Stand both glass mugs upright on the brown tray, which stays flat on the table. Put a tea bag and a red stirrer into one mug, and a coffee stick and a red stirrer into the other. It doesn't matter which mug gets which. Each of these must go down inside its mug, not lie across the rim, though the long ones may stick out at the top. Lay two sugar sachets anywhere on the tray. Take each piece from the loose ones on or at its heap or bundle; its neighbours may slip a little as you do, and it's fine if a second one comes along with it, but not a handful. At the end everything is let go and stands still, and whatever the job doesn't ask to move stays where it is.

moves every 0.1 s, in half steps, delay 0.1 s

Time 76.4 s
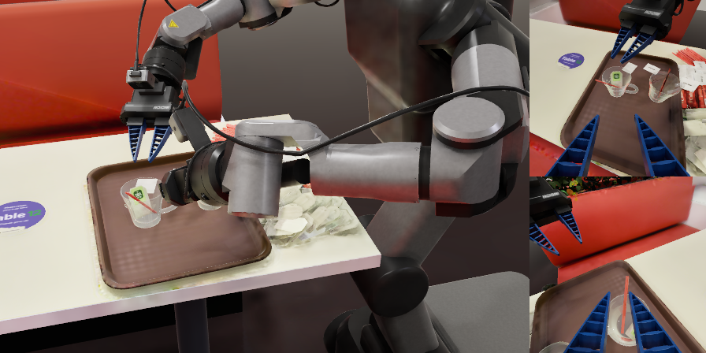C532 R443649498492547412401506512025e493603608 L462644469451553569581499559046e559595409

R521504558512484508500
R526506568515482511500
R525506565515482511500
R525510565515482511500
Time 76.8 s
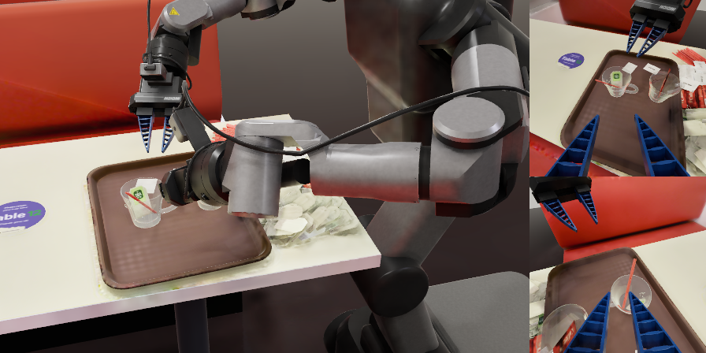C532 R448650510499555417400498500025e495599614 L462644469451553569581499559046e559595409

R526510568515482511500
R527510566516482509500
R525512565516482509500
R526514568515480511500e518490527
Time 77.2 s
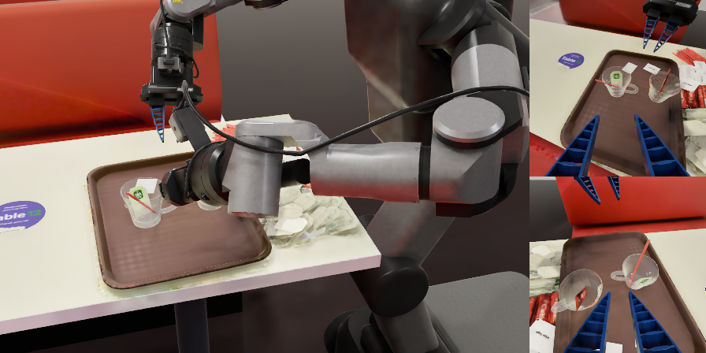C532 R453652523506564424401491486025e498595620 L462644469451553569581499559047e559595409

R524514567515482511500e520492528
R525514565514482509500
R526516568515480511500
R525518565515482511500
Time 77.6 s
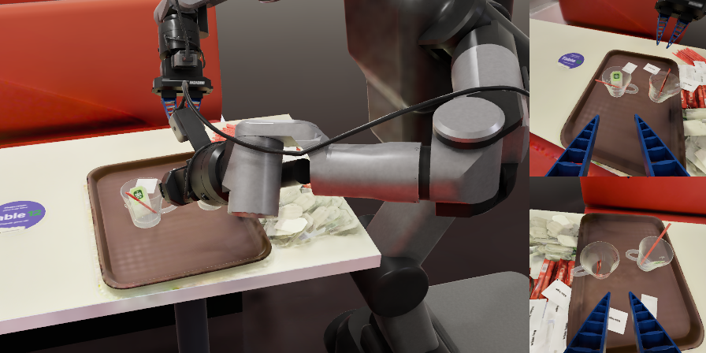C532 R458655537510573432406486470025e502592625 L462644469451553569581499559047e559595409

R527518566516482509500
R528520568516482509500
R524520567515482511500
R526520568516482509500
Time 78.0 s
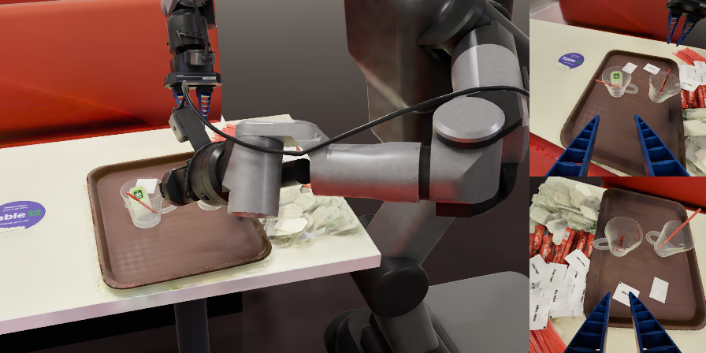C532 R463658550513580442412482456025e506587630 L462644469451553569581499559047e559595409

R528522568516480509500
R527522566515480511500
R528524568516482509500
R528526568516482509500
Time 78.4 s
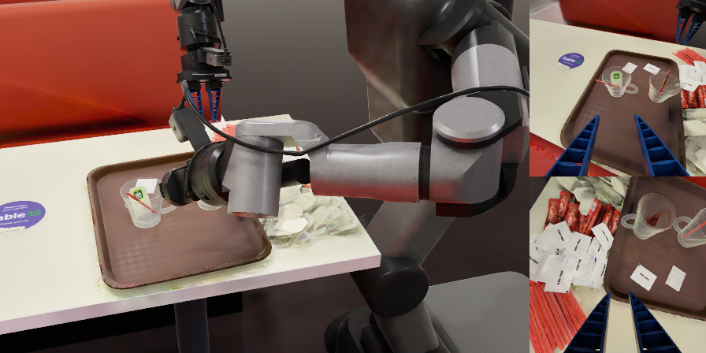C532 R468662563513587452420481443025e510583634 L462644469451553569581499559047e559595409

R528526568516482509500
R528526566516482509500
R528528568518482510500
R530530569516482509500
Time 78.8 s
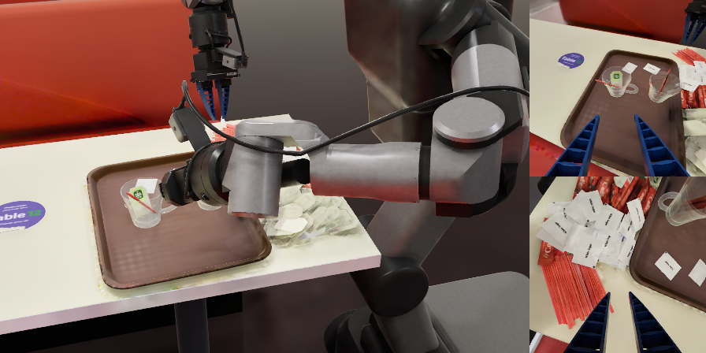C532 R473667576512593464431482430025e515577637 L462644469451553569581499559047e559595409

R530530567516480509500e528480516
R527528564514484509500
R523524550510486508500
R519520544511490506500
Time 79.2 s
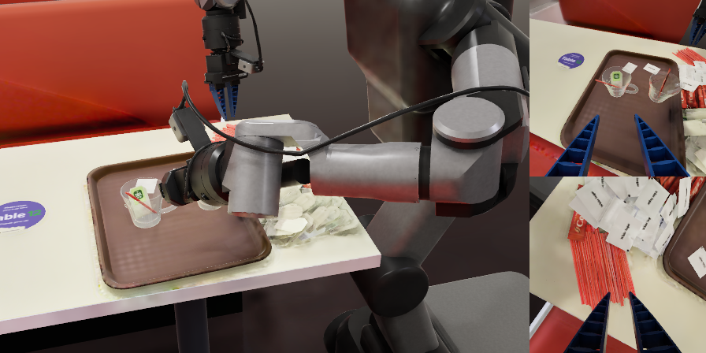C532 R477671587509596473440484422025e519574639 L462644469451553569581499559047e559595409

R515512526508494503500
R512510521506494502500
R510510520505494504500
R511512523506494502500
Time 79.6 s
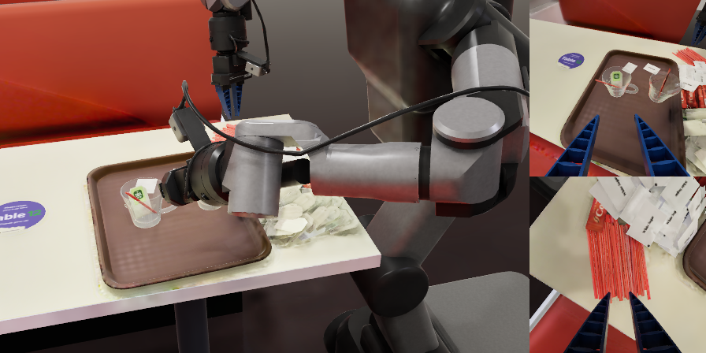C532 R480674593507597479445486418025e521571640 L462644469451553569581499559047e559595409

R509510518504494501500
R508508515
R506506513502498501500
R508506513504496501500
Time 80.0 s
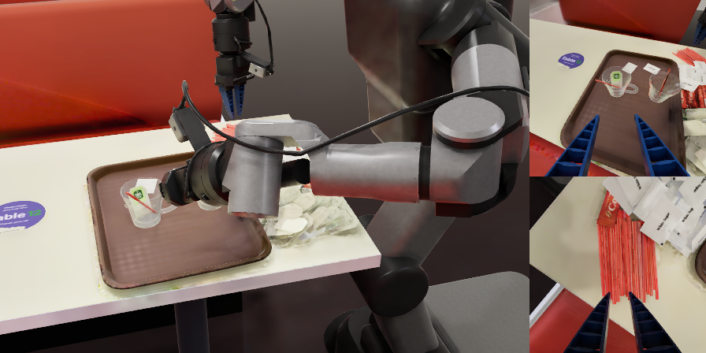C532 R481675596507598481448487416025e522569640 L462644469451553569581499559047e559595409

R506508513504496501500
R507506511
R504504506
R503502503
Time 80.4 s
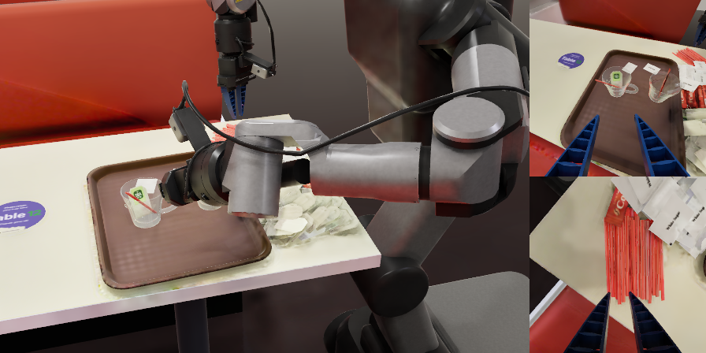C532 R481676598506598482449488415025e523569640 L462644469451553569581499559047e559595409

hold
hold
R502506501502498501474
R503510497500498500474
R504512493500500500487
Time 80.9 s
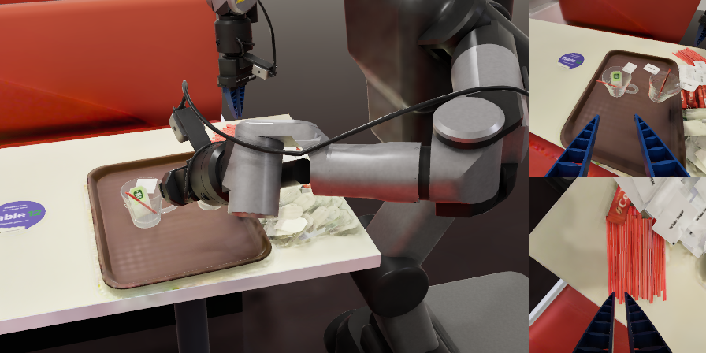C532 R482677597506598483450488414000e522569640 L462644469451553569581499559047e559595409

R504512495
R504512495
R504512495
R503512497
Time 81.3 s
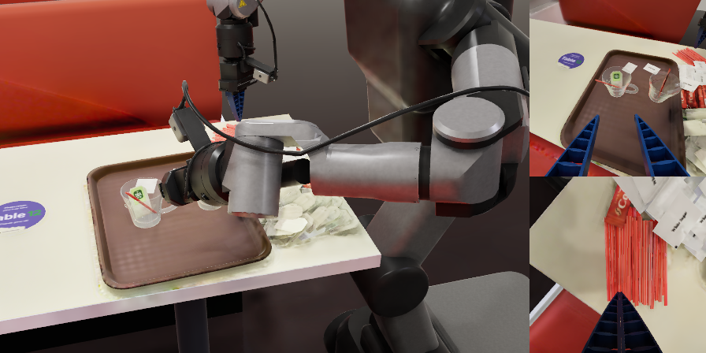C532 R482679597506598483450488414000e522571641 L462644469451553569581499559047e559595409

R503514499
R502514501
R500512500
R499512502
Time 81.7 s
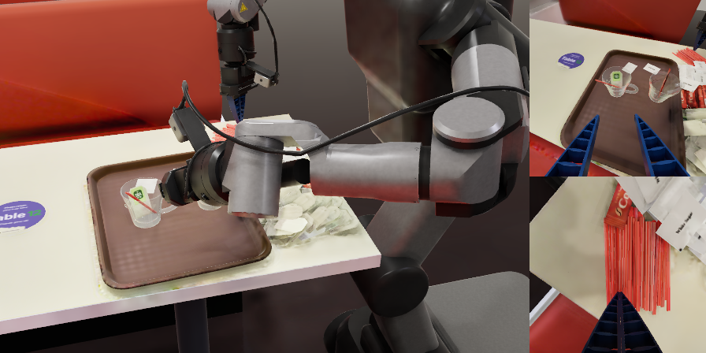C532 R483681596506598483450488414000e522573641 L462644469451553569581499559047e559595409

R499510502
R499508502
R500508500
R500500500
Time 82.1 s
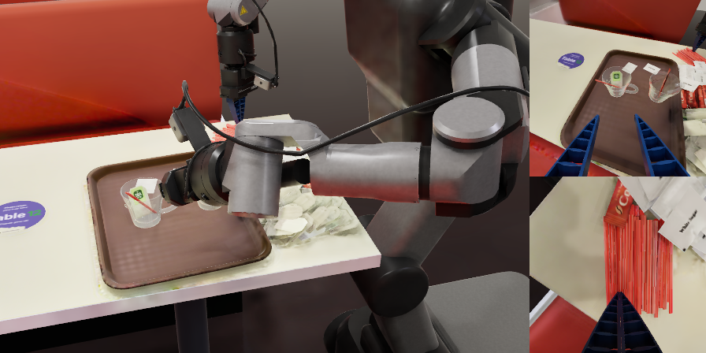C532 R483683596506598483450488414000e521574641 L462644469451553569581499559047e559595409

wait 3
R497500501
R495500503
R489500507
R482500511
R478500514
